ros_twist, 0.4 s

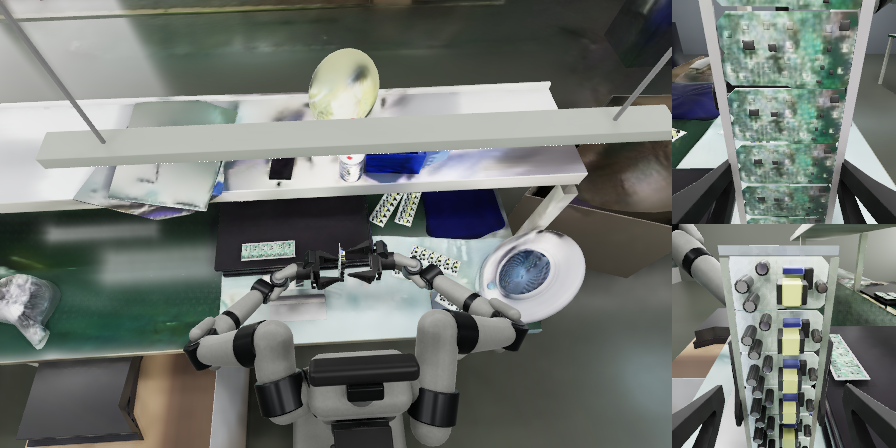R 389 -23 205, 1 100 0, 100 -1 0, 74. L 387 11 166, -2 -100 -1, -100 2 0, 62. Camera -114 50 1323, 50 -3 -87, -7 -100 0

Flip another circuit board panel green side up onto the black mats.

right_twist: {linear: {x: -0.023, y: -0.142, z: -0.017}, angular: {x: -0.25, y: 0.09, z: -0.09}}
right_gripper: {position: 0.075}
left_twist: {linear: {x: 0.021, y: 0.088, z: 0.000}, angular: {x: 0.48, y: 0.00, z: -0.01}}
left_gripper: {position: 0.058}
